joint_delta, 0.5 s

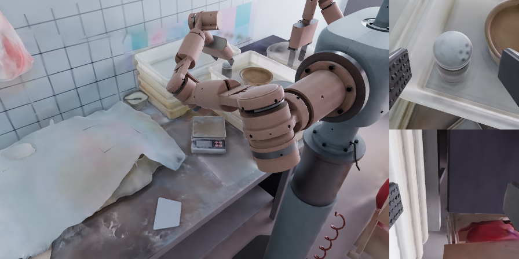R joints -41 58 78 -100 49 138 22, 428 -407 252, 1 1 -100, 4 -100 -1, 82. L joints -150 -101 145 -65 -56 65 18, 578 -74 307, 18 -67 -72, -97 -26 0, 71. Camera -238 761 898, 59 -48 -65, -63 -77 0

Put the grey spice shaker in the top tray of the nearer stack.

L460518483467473544479511
